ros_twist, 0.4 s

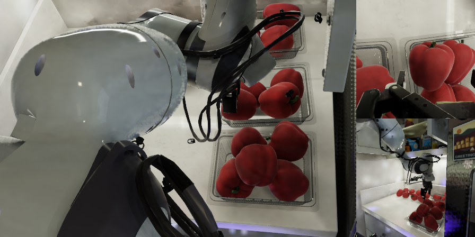R 521 -167 143, 19 5 -98, 97 -17 18, 87. Camera -34 -200 848, 57 18 -80, 1 -98 -21

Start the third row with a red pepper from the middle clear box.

twist: {linear: {x: 0.019, y: 0.000, z: -0.046}, angular: {x: -0.02, y: 0.01, z: 0.00}}
gripper: {position: 0.087}
